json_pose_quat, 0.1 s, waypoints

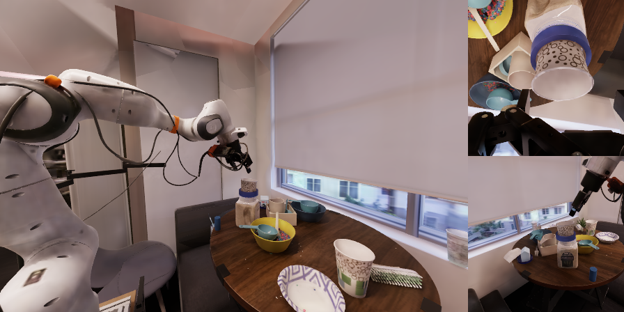R 563 170 277, 45 15 -88, -29 96 1, 87. Camera 216 -455 401, 43 90 -7, 90 -44 -2
{"arm": {"position": [0.563, 0.170, 0.277], "rotation": [0.243, -0.138, 0.959, 0.042], "gripper": 0.087}}

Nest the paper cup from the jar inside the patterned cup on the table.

{"arm": {"position": [0.565, 0.170, 0.277], "rotation": [0.242, -0.136, 0.960, 0.043]}}
